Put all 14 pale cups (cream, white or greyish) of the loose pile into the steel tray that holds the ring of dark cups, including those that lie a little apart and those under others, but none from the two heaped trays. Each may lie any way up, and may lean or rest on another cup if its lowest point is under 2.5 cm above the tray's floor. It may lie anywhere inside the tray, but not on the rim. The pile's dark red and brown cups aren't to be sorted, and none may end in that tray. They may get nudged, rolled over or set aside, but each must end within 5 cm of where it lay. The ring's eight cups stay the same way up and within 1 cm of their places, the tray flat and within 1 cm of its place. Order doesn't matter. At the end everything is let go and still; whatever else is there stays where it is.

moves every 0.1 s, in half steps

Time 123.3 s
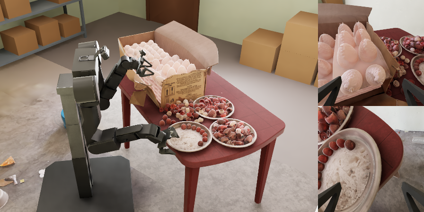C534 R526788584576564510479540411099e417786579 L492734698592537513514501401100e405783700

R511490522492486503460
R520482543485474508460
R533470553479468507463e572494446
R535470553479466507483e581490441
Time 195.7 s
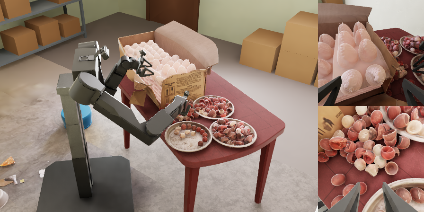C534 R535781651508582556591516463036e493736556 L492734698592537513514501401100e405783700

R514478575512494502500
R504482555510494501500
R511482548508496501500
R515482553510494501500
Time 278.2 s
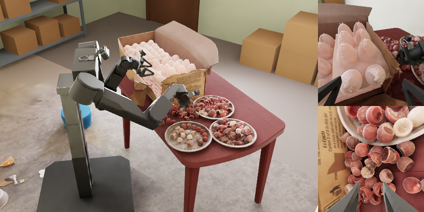C534 R541781670517587545532539413037e496736582 L492734698592537513514501401100e405783700

R484518516515514506500
R486522516507504505500
R489518519
R490520517
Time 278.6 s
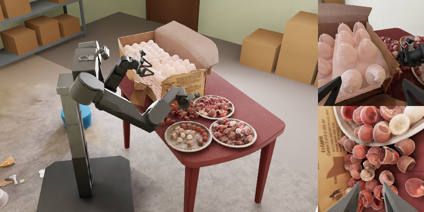C534 R541784670519584550524545414037e494740582 L492734698592537513514501401100e405783700

R485522522
R480522525502498502500
R483518524
R483512520
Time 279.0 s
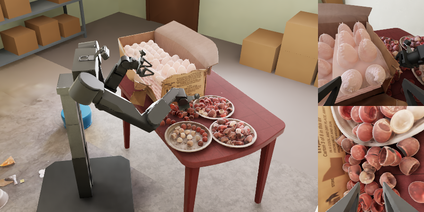C534 R541786671520584550524545414037e493741583 L492734698592537513514501401100e405783700

R485508518
R485506518
R485506518
R485506518
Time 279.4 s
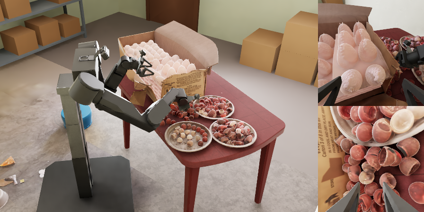C534 R541787671520584550524545414037e493741583 L492734698592537513514501401100e405783700

R486506516
R486504512
R493502507
R497500504
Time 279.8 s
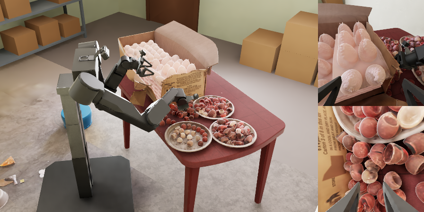C534 R540787673518584551524546415037e493742584 L492734698592537513514501401100e405783700

hold
hold
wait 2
R499512506499500504500
R498522512499498506500
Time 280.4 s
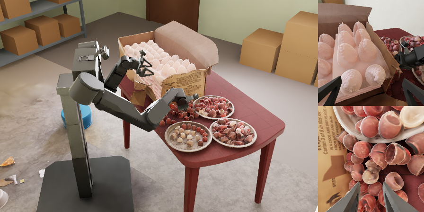C534 R539788674517584551525546415037e492742585 L492734698592537513514501401100e405783700

R500526514499498506500
R501522508499498506500
R502520502497500506500
R506516503
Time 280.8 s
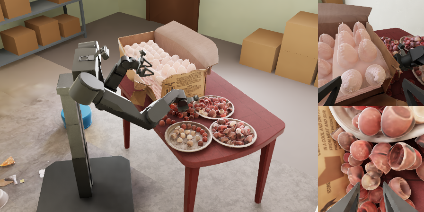C534 R539793676514585550524547415037e492742589 L492734698592537513514501401100e405783700

R505514507
R503512508
R503512505
R502508500
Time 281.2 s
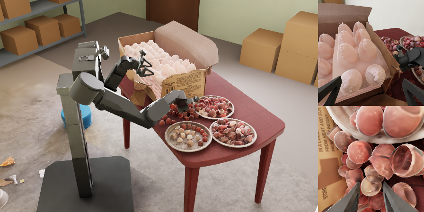C534 R539795678513585550524547415037e492742591 L492734698592537513514501401100e405783700

R502504498
hold
hold
R502500500500500500495
R502500500500500500495
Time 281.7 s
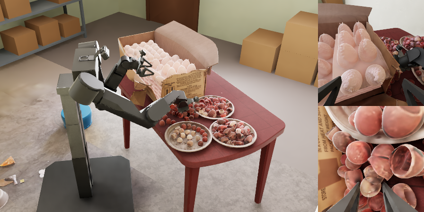C534 R539795678513585550524547415034e492742591 L492734698592537513514501401100e405783700

R500500500500500500492
R500500498500500500492
R500500498500500500492
R503500496500500500495
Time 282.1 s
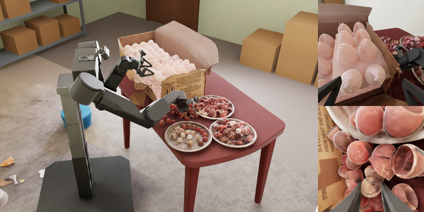C534 R539795678513585551524547415031e492742591 L492734698592537513514501401100e405783700

R502500498500500500506
R506486499
R510470503
R511460506
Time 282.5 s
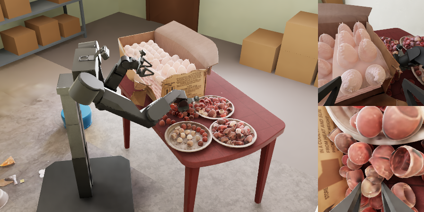C534 R540793678513586550523546414031e492741591 L492734698592537513514501401100e405783700

R507456507
R501452508
R501444506
R503440505
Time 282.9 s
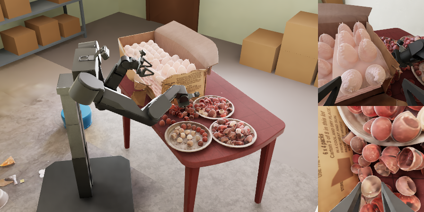C534 R540785679513586550523546414031e494738592 L492734698592537513514501401100e405783700

R503444505
R504466499
R507484493
R510494489
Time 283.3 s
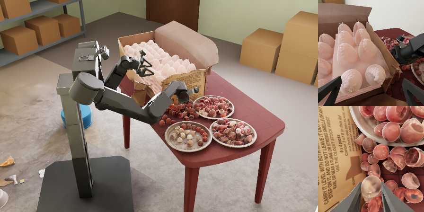C534 R539780681513585551525547415031e495736592 L492734698592537513514501401100e405783700

R510496489
R510496489
R507494491
R505494497
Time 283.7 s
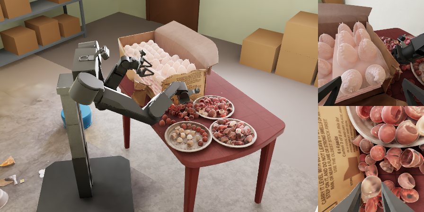C534 R540780679513585551524547415031e495736591 L492734698592537513514501401100e405783700

R502494500
hold
hold
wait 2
R498500471498500500500
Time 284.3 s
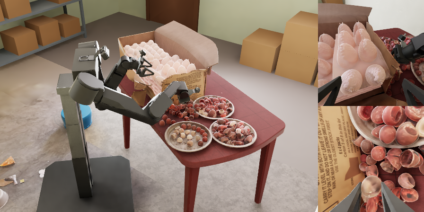C534 R540779679513585551524547415031e495736589 L492734698592537513514501401100e405783700

R496500441496500499500
R499504437
R493512436494500499500
R482512439494498501500
